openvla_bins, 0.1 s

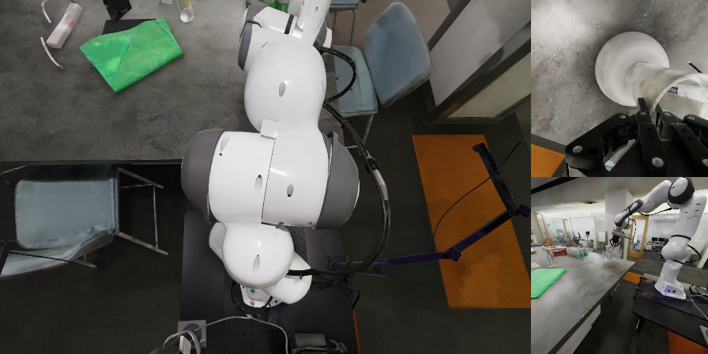R 64 -345 860, -12 13 98, -56 -83 4, 10. Camera 903, 0 -31 -95

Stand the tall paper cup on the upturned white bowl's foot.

128 128 128 128 128 128 9
